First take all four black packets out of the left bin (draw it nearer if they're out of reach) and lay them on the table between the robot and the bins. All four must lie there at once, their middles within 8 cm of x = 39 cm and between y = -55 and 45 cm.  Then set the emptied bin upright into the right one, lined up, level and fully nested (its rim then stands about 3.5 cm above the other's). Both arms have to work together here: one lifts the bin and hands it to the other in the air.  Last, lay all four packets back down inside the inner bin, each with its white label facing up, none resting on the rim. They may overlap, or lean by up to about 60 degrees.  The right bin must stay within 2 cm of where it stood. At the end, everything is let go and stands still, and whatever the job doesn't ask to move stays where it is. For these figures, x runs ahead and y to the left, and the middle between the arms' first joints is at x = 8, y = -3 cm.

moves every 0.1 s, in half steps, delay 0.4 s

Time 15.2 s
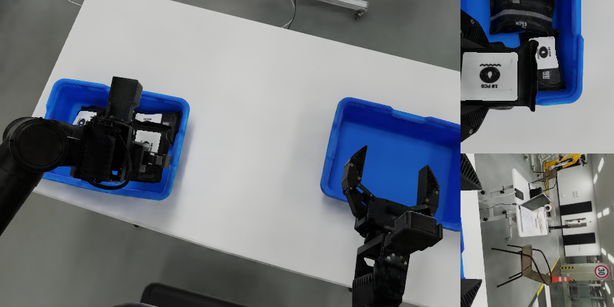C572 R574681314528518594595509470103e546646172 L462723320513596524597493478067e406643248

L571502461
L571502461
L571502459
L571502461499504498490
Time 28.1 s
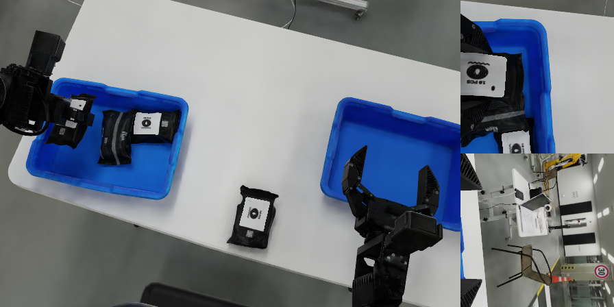C572 R574681314528518594595509470103e546646172 L420726345507597525597500474059e391622267

L555498456498498501490
L564506453
L567506454499498498490
L567506454
L567506454497498497490
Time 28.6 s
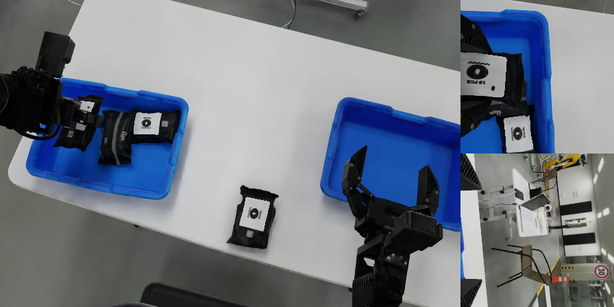C572 R574681314528518594595509470103e546646172 L427721341505597526597501476059e390623265

L567506454497496497490
L566504458
L569506455
L567506456499498498490e531536473
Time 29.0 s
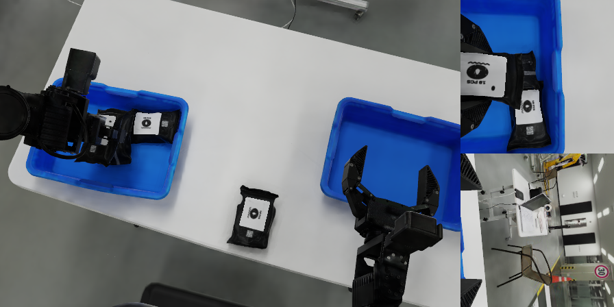C572 R574681314528518594595509470103e546646172 L439722333505597526598501478059e392628261

L570506451e535538471
L570506453499498498490
L567504456499496498490
L569504453
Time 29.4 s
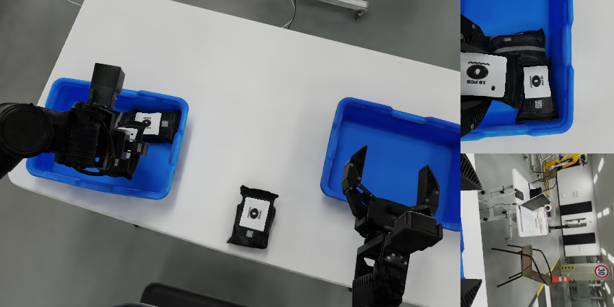C572 R574681314528518594595509470103e546646172 L451722326504597526598501480059e396633257

L570504451497498499490
L570504453
L570504453497498497490
L569504453
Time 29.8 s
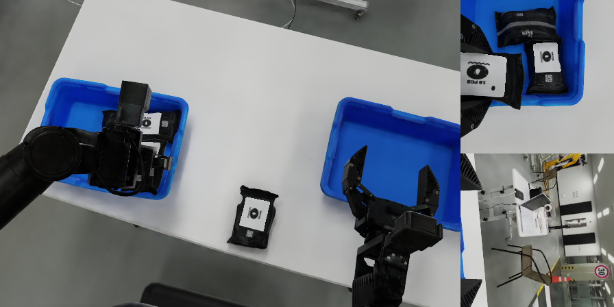C572 R574681314528518594595509470103e546646172 L463722318503596526599501483059e402640252

L567506454499498498490
L569510453
L563526455
L556540460497498499490
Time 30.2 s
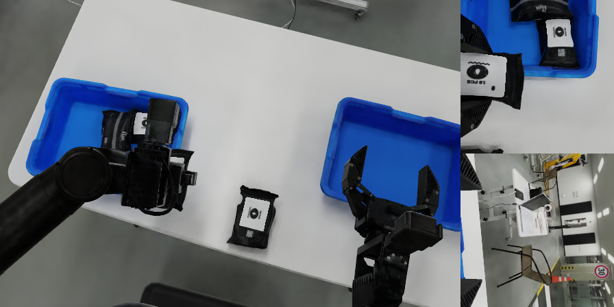C572 R574681314528518594595509470103e546646172 L475722310503597526599501485059e409645249

L538556470
L528566478
L510564486
L506554492
